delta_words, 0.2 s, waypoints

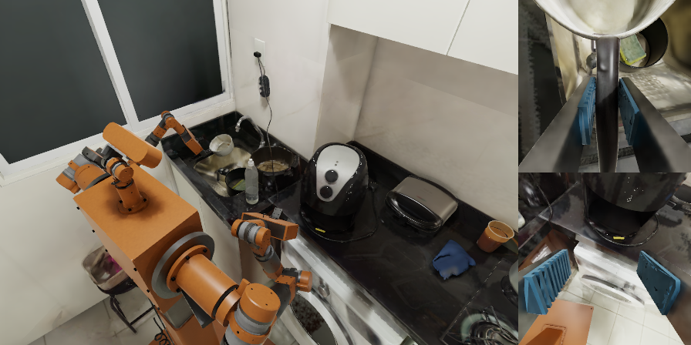R 76 792 615, 48 67 57, 85 -19 -49, 60. L -310 924 1192, 42 89 18, 47 -4 -88, 19. Camera 985, -1 67 74, 100 1 0

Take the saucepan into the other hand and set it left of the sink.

R right 0 close 1 L left 58 down 14 away 84 tipaway 2 ccw 16 close 19
